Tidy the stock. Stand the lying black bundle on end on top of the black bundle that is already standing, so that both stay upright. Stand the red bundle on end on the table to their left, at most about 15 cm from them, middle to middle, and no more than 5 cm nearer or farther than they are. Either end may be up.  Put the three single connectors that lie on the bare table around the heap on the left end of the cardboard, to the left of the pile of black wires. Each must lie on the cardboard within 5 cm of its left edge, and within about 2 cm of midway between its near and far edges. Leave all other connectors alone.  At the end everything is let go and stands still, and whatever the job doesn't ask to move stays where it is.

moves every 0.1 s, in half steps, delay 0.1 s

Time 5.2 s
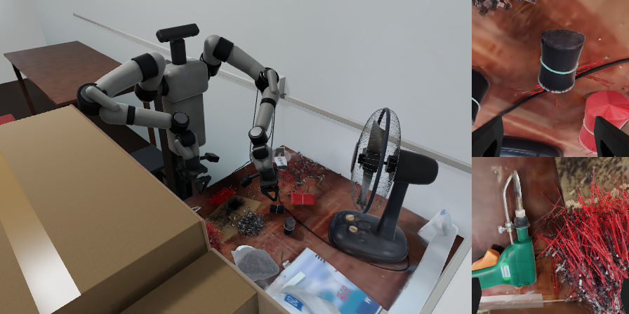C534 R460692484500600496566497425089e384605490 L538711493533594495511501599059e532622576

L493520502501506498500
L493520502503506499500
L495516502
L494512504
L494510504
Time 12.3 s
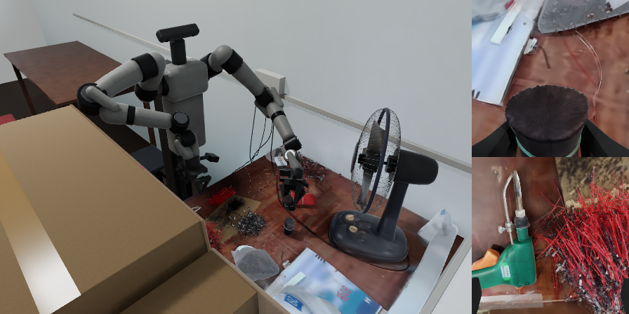C534 R460692484500600496566497425089e384605490 L549705472475553419412522542040e531648589

L501508475485476529490
L503506475486476527490
L500508487491484518490
L496512494493492512490
L502512494494492511490
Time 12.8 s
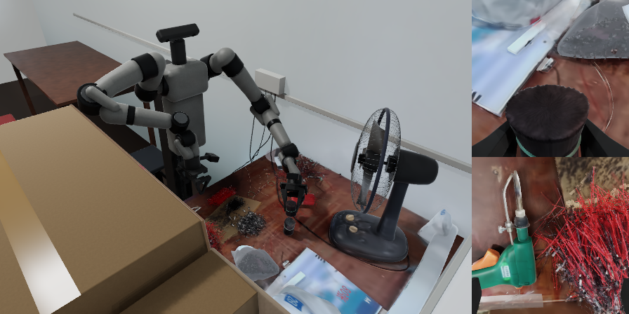C534 R460692484500600496566497425089e384605490 L549707467479541411404508526040e527655587

L501514496494492511490
L497512497495492509490
L500510496495492509490
L501510496495492509490
L501510496495494507490
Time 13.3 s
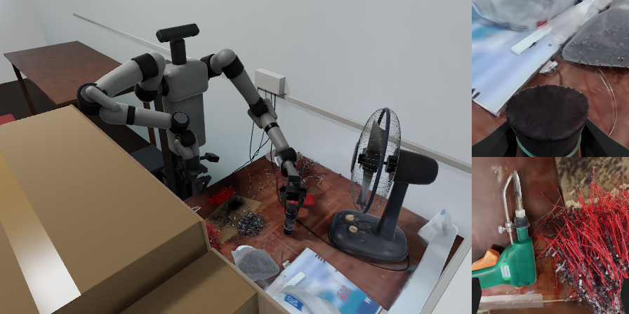C534 R460692484500600496566497425089e384605490 L550709466482536408402502520040e525658586

L499506497498496506490
hold
hold
hold
hold
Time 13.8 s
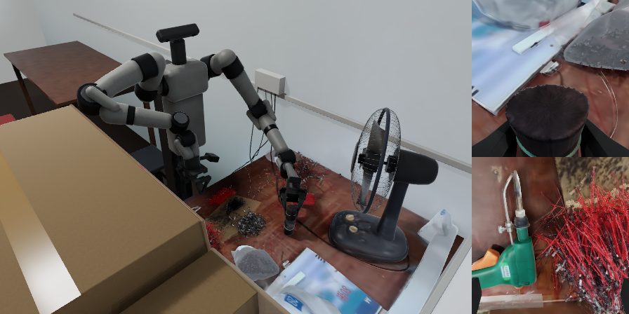C534 R460692484500600496566497425089e384605490 L550710466483535408402500518040e524659585

hold
L500506500
L500510500
L500512500
L497510501
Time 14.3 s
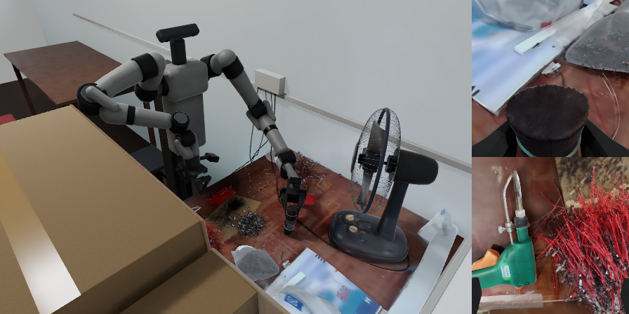C534 R460692484500600496566497425089e384605490 L550711466484534408401499517040e524659585

L497508501
L497510501
L497512501
L497514503
L496512500
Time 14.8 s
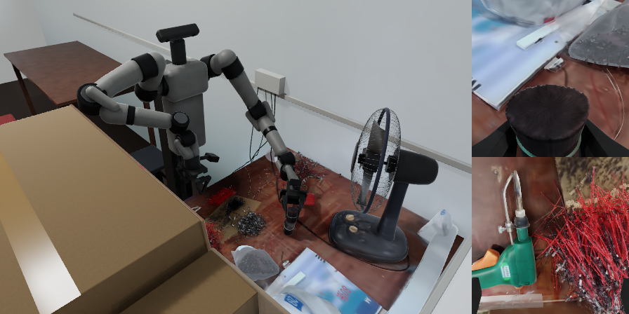C534 R460692484500600496566497425089e384605490 L551713466485534407401499516040e523660584

L495512502
L500500500500500500490
L500500500
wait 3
L497502501500502500520
L499502502500500500520
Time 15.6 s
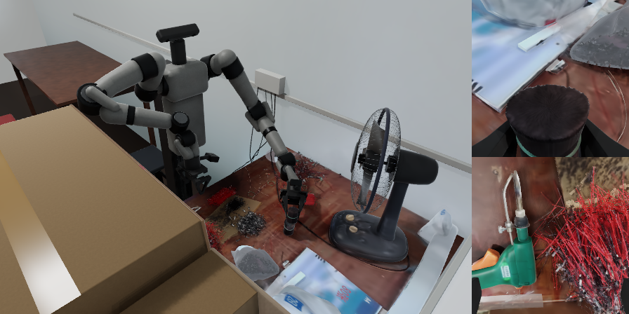C534 R460692484500600496566497425089e384605490 L551713465485533407401500516040e523660583

L500502500500500500519
hold
hold
hold
hold
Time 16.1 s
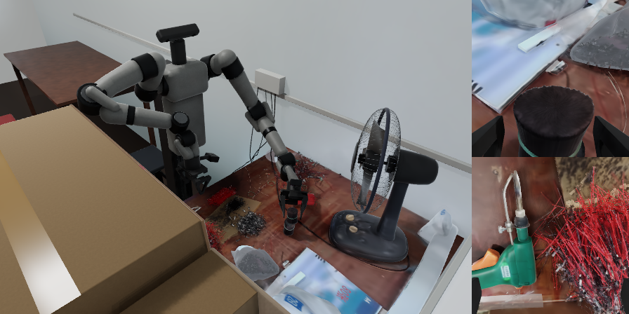C534 R460692484500600496566497425089e384605490 L551713465485533407401500516058e524659587

L504478540
L511454579
L526460593510506489500
L536490588521512478500
L519498558522520476500
L513488535519522473500
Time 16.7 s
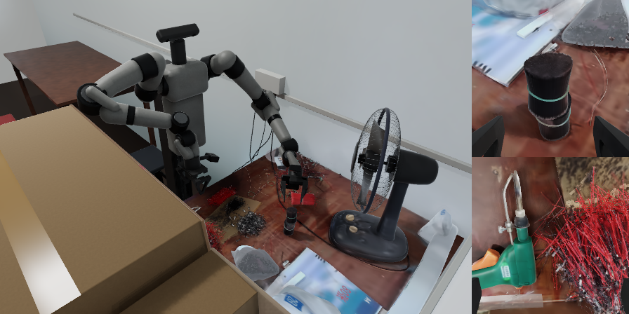C534 R460692484500600496566497425089e384605490 L553707482480542412403507525058e530653600

L513486524519522473500
L507492522520524473500
L514498524521522472506
L513498522520520473506
L513500522520520473500
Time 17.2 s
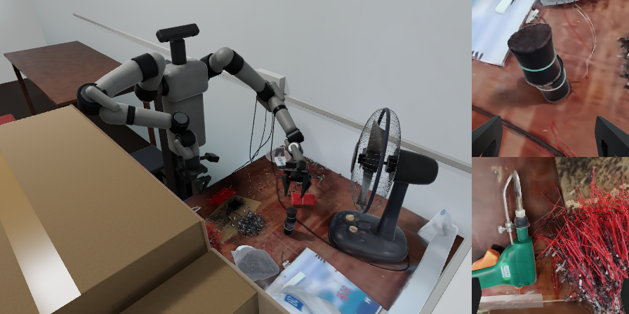C534 R460692484500600496566497425089e384605490 L554706487476561425414522546063e535643601

L513500524520522473500
L513496522520522473500
L517498523520520473500
L517498523520520473500
L516500525520520473500
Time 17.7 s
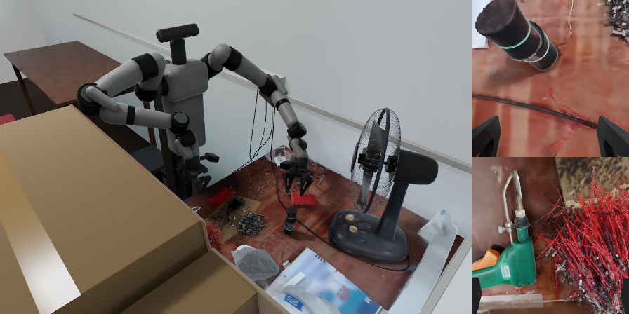C534 R460692484500600496566497425089e384605490 L556706492478578441432531566064e537636599

L517498523521520472505
L517498523521520472505
L515496523520520473505
L513496522520522473500
L514496520520522473500
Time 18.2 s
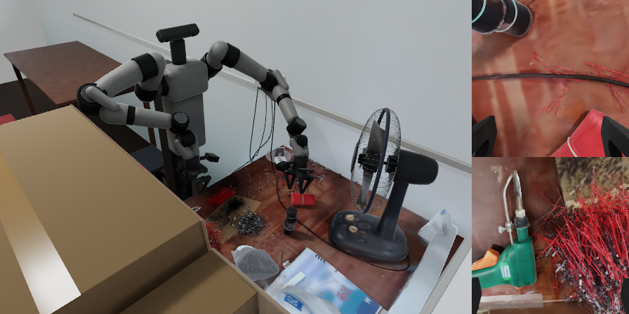C534 R460692484500600496566497425089e384605490 L559708498489591460453530583070e538629597

L513496517518522475500
L513496517518522475500
L508496518520522475500
L507496515520522475500
L508496514519524473500
